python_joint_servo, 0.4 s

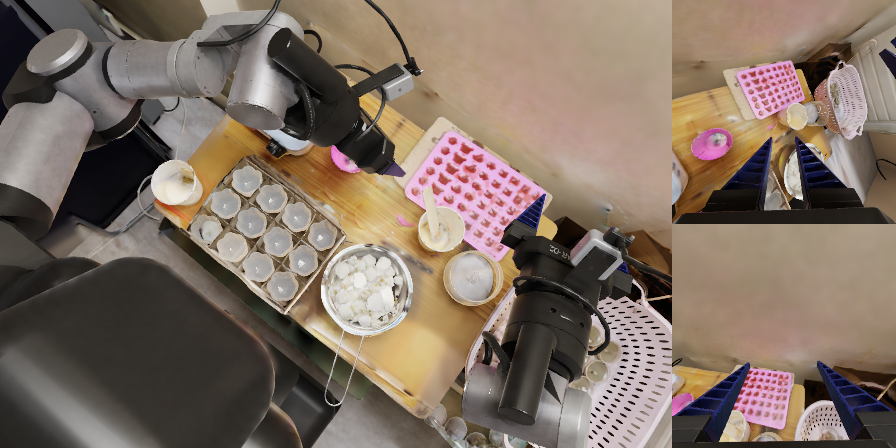R joints -13 -55 -3 -133 -31 56 -57, 503 -272 279, 94 17 -31, 18 -98 -1, 99. L joints -64 45 -38 -104 74 71 44, 437 -26 205, 29 -59 -75, -37 -80 48, 35. Camera 194 -99 935, 15 12 -98, 61 -79 0
right.servo_j([-0.223, -0.958, -0.056, -2.326, -0.545, 0.974, -0.990])
right.gripper.move(0.099)
left.servo_j([-1.121, 0.780, -0.670, -1.811, 1.283, 1.235, 0.767])
left.gripper.move(0.035)

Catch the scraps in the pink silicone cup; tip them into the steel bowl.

right.gripper.move(0.100)
left.servo_j([-1.104, 0.795, -0.618, -1.832, 1.303, 1.272, 0.782])
left.gripper.move(0.036)
